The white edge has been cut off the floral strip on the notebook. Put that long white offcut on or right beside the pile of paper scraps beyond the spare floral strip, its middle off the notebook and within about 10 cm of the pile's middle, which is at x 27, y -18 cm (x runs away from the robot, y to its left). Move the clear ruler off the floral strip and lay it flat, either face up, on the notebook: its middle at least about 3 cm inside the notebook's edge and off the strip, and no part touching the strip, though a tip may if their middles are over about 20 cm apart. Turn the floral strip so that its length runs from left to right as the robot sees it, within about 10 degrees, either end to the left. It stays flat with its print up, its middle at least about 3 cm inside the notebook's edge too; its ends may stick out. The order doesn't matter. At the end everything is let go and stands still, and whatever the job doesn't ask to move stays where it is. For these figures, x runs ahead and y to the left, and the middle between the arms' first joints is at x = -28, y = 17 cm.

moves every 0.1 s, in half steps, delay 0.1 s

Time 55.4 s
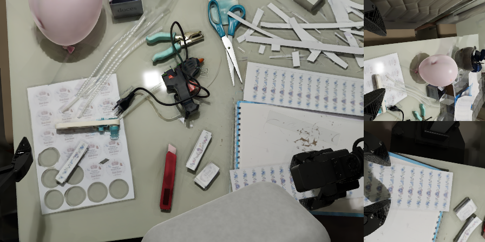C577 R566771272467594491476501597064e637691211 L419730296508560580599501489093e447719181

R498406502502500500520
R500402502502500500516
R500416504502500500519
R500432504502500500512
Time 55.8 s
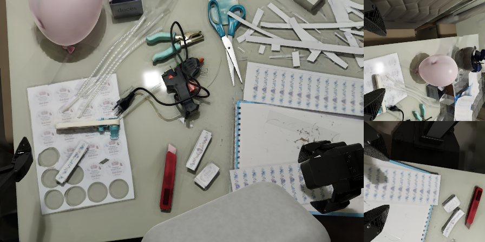C577 R566753272467594492476500597085e639688211 L419730296508560580599501489093e447719181

R498462504502500500507
R497486506
hold
hold
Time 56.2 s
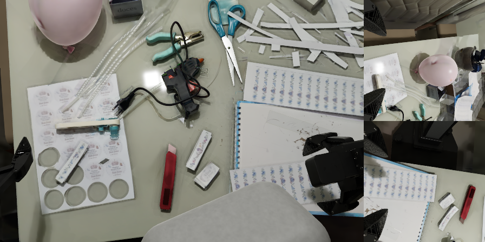C577 R566748273467594492477500597092e639687211 L419730296508560580599501489093e447719181

hold
hold
hold
hold
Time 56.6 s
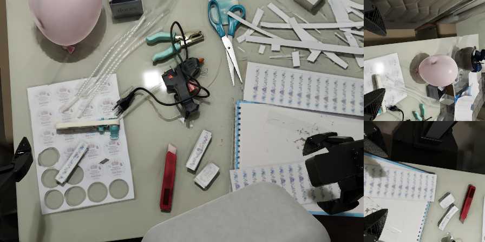C577 R566748273467594492477500597092e639687211 L419730296508560580599501489093e447719181

hold
hold
hold
hold
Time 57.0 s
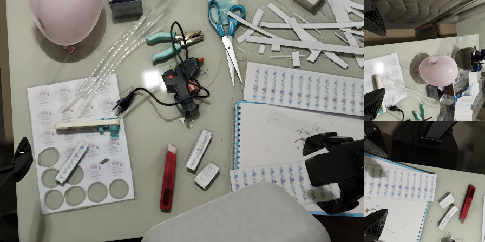C577 R566748273467594492477500597092e639687211 L419730296508560580599501489093e447719181

hold
hold
hold
hold
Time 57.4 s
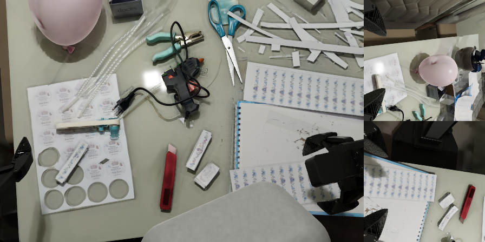C577 R566748273467594492477500597092e639687211 L419730296508560580599501489093e447719181

done
